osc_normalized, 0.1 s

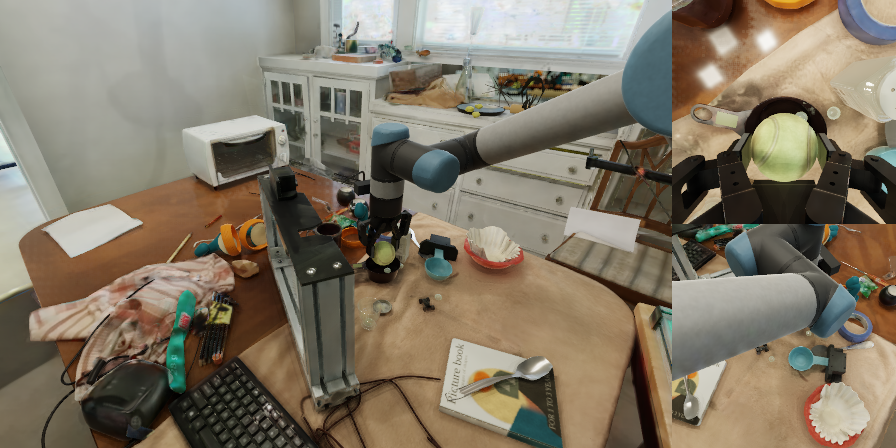R 735 21 86, 0 0 -100, -35 -94 0, 56. Camera 295 576 579, 63 -58 -51, -68 -73 -2

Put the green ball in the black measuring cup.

[-0.001, 0.000, -0.027, 0.000, 0.000, 0.000, 0.63]
